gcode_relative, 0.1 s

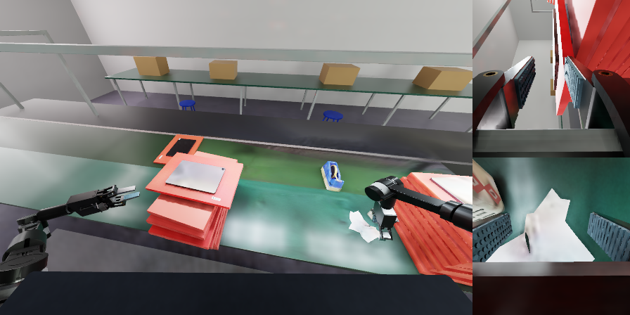R 450 -710 34, -9 -35 -93, -96 28 -1, 82. L 509 449 257, 35 -93 0, 0 0 -100, 33. Base. Camera 108 2 805, 76 0 -65, 1 -100 0

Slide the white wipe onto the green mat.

T1 G91 G1 X0.6 Y-1.7 Z-4.8 A0.0 B0.0 C0.0 S84.2
T2 G91 G1 X0.0 Y0.0 Z0.0 A0.0 B0.0 C0.0 S35.6
